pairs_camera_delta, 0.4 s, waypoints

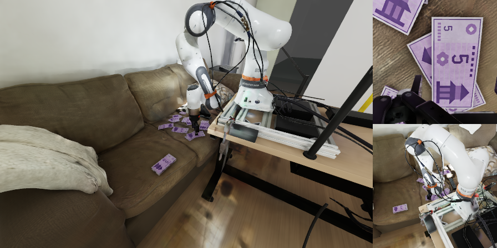R 65 57 963, 7 81 59, 21 56 -80, 88. Camera 779, 0 -83 -56

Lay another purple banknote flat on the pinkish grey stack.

position x=+5 y=+25 z=+19 rotation rx=-0.4 ry=-0.2 rz=+0.1 grip=+1
